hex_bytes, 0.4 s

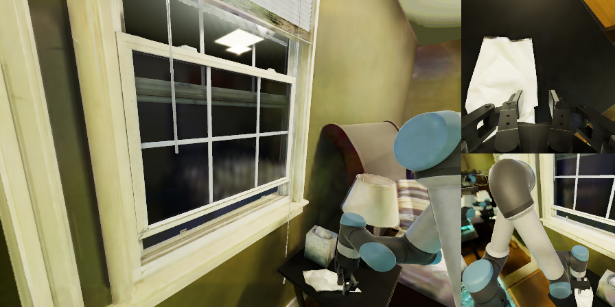R 448 659 614, 0 100 0, -7 0 -100, 35. Camera 718, 0 20 98, 100 0 0

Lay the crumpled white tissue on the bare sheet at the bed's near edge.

7FC803806800800800A17
